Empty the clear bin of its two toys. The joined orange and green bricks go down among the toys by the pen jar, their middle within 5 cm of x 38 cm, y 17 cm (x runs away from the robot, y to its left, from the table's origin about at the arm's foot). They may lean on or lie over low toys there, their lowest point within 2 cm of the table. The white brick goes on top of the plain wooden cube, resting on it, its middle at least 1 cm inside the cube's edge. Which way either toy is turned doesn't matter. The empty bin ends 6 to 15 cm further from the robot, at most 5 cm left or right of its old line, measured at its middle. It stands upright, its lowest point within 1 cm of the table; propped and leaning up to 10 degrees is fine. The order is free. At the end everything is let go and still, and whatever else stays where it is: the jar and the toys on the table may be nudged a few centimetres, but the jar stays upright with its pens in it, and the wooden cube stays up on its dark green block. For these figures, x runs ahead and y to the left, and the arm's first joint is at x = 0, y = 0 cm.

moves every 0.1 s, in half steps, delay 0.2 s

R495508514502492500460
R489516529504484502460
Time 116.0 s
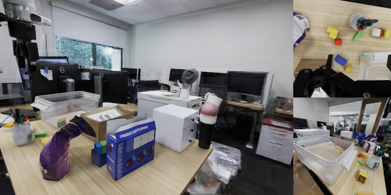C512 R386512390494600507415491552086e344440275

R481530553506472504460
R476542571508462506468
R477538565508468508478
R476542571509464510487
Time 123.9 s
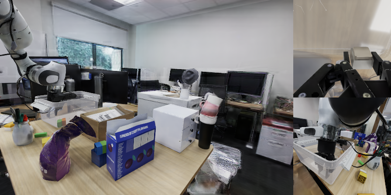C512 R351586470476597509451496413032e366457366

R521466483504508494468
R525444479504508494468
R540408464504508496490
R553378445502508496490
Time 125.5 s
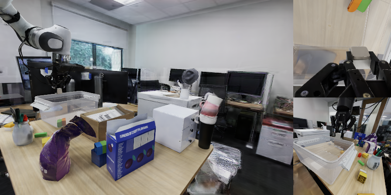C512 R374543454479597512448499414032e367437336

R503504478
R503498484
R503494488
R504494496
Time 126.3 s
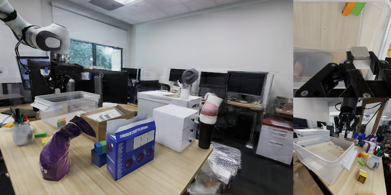C512 R374543450479597512448499415032e367436333

R498504506
R498502506
R498502506
R498502504
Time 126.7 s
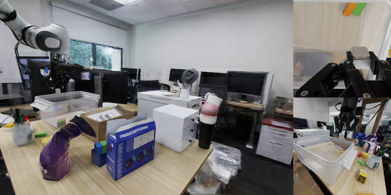C512 R374543450479597512448500415032e367436333

R498502504
R498502504
R500502504
R500502504
R500502504
R500500504
R498498504
R498498504
R498496504
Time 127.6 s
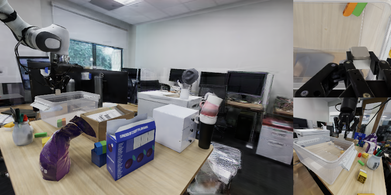C512 R374543450479597512448500415032e367436333

R500498504
hold
hold
hold
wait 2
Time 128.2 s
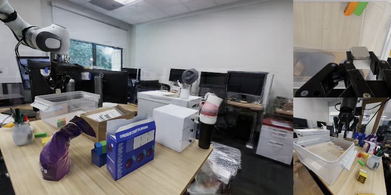C512 R375543451479597512448500415032e367436333

hold
R519498485
R541498472
R562498455
R575500440
R578498428
R557496433
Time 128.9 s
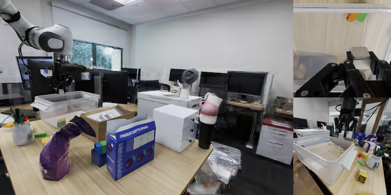C512 R384544449480597513447501415032e368436333

R552492429
R552492427
R560494421
R546494429
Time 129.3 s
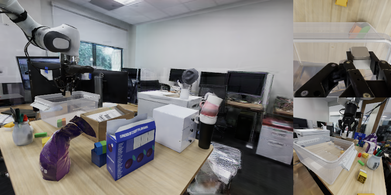C512 R394544443480597513447501415032e369435330

R548496429
R550498429
R558500425
R545498434
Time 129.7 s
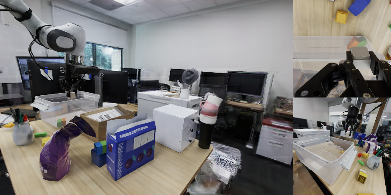C512 R404544436481597513447501415032e370434328

R546498431
R548498431
R558500427
R545500436
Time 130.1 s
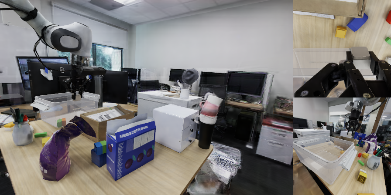C512 R414545430481597513447501415032e372434326

R547500435
R547502435
R554504431
R543504440
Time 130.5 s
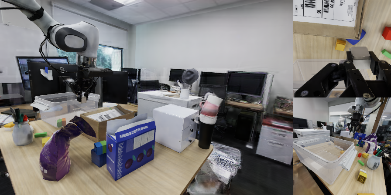C512 R425546423481597513447501415032e373434325

R547506437
R551510439
R559512435
R547512445
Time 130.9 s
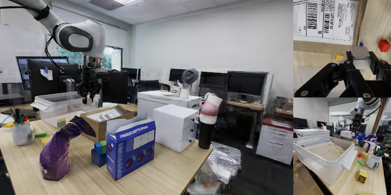C512 R434547416481597514447501415032e375434324

R549512445
R553510447
R563510445
R554506455
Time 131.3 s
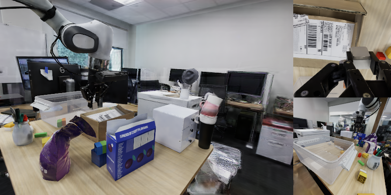C512 R443549408481597513447501415032e377434324

R558508455
R560508455
R564510453
R554508459
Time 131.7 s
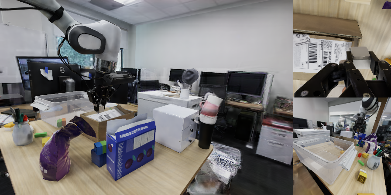C512 R455550400481597513447501415032e380435325

R548506463
R538506470
R533504474
R527504477
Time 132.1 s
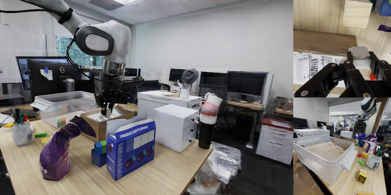C512 R462552395481597513447501415032e383437327

R523502481
R517500483
R513500485
R511500485
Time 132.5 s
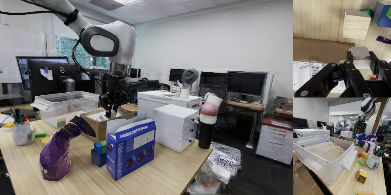C512 R467552392481597512447501415032e385438328

R509500485
R509500485
R505498488
R501498490
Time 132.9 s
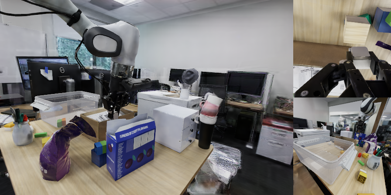C512 R470553391481598512448501415032e387438329

R498498492
R494498494
R494496494
R494496494
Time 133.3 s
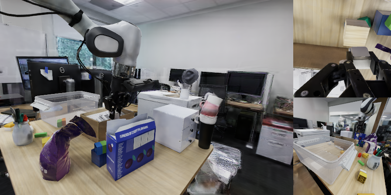C512 R471553390481598512448501415032e387438329

R496496496
R496498498
hold
hold
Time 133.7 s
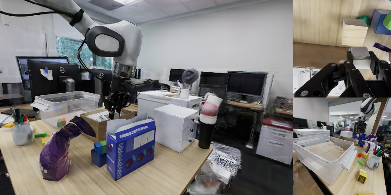C512 R470552389479597512448500415032e387438329

hold
hold
hold
hold
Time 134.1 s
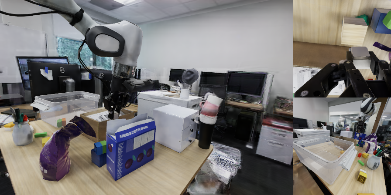C512 R470553389479597512448499415032e388439329

hold
R502508500
R504516502
R504534502
R506548502
R508556502
R510560503
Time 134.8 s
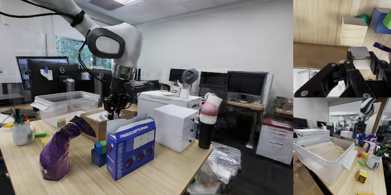C512 R469555389477597512448498415032e389439331

R510552503502500494490
R508544502502500494490
R506532500502500494490
R504522500502500494490
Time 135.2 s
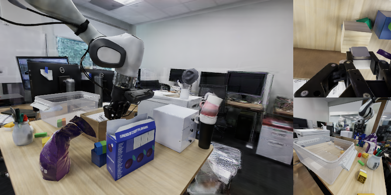C512 R470563390477597511448497415032e391441333

R504516500502500494490
R504512500502500494490
R504510500504502494490
R504510500504502494490
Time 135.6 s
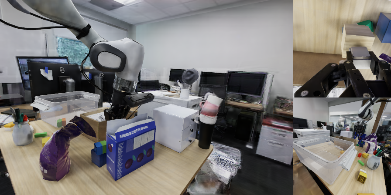C512 R470565390477597511448497415032e392442335

R504508498502500494515
R502506496502500494515
R502502498502500494515
R502498498502500494509
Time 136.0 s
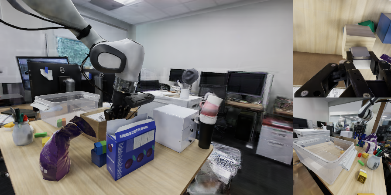C512 R470566390477597512448498415037e393442335

R498476496
R498454496
R474420507
R451394515498500494500
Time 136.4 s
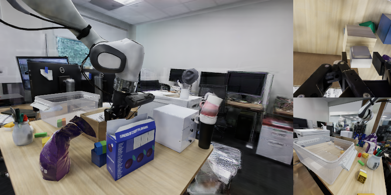C512 R471565390478597512448499415047e391442334

R423410522494500494489
R403436525492500492489
R389466524492500492491
R414488507492502494500
